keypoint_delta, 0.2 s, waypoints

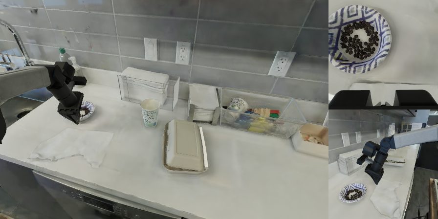R -358 488 534, 1 93 37, 100 0 -2, 6. Camera 564, 1 62 79, 100 -2 0

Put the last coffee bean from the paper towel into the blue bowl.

R479516537495475542485476545
